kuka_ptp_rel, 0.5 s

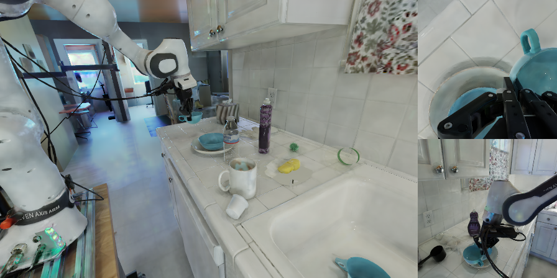R joints 3 1 12 -127 9 140 56, 557 168 147, 17 14 -98, 71 67 22, 4. Camera 217 -602 377, 46 80 -38, 85 -52 -7

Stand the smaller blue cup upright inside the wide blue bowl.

PTP_REL {A1 -2.62, A2 2.16, A3 -2.93, A4 -0.04, A5 -0.32, A6 2.50, A7 0.85}
GRIP(0.0)
